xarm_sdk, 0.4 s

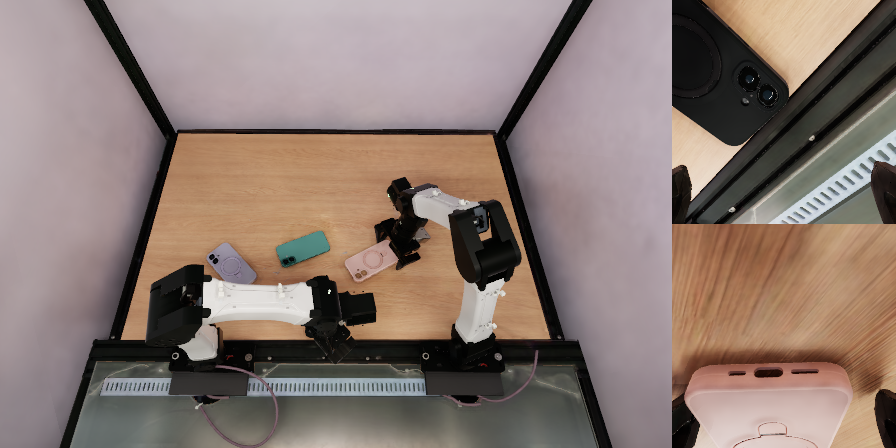R 282 -150 15, -15 23 -96, -87 -49 2, 93. L 39 30 81, 0 1 -100, -75 -67 -1, 93. Camera -162 10 962, 49 -1 -87, 0 -100 1
right.set_servo_cartesian([281.7, -150.2, 14.6, 178.7, 16.1, -60.9])
right.set_gripper_position(841)
left.set_servo_cartesian([39.3, 30.0, 81.1, -179.7, 0.7, -48.3])
left.set_gripper_position(845)

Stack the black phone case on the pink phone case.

right.set_servo_cartesian([282.3, -141.4, 54.6, 179.6, 15.9, -58.8])
right.set_gripper_position(846)
left.set_servo_cartesian([39.4, 30.1, 81.0, -179.7, 0.7, -48.3])
